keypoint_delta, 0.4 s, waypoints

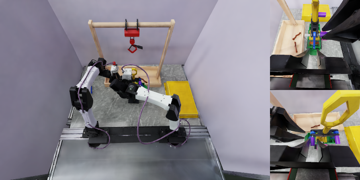R -57 683 489, 5 37 93, 100 2 -5, 28. L -112 720 531, 92 38 -6, -5 -3 -100, 28. Camera 968, 0 85 53, 100 0 0

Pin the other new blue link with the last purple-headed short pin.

R500500483494505497503504498 L478492503496508495497508504
